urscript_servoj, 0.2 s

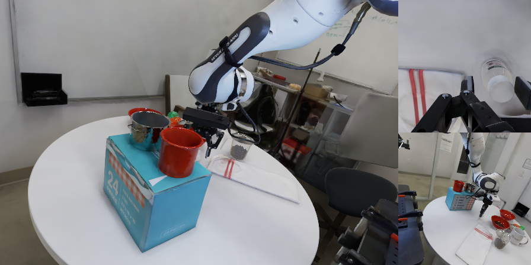R joints 7 62 -15 -84 19 142 44, 681 -73 68, -3 -1 -100, 86 51 -3, 53. Camera 247 500 464, 57 -72 -41, -69 -68 23
servoj([0.1156, 1.0845, -0.2583, -1.4624, 0.3320, 2.4705, 0.7634])
rq_move(99)

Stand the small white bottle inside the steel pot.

servoj([0.0919, 1.1163, -0.2362, -1.4249, 0.3398, 2.4954, 0.7605])
rq_move(98)
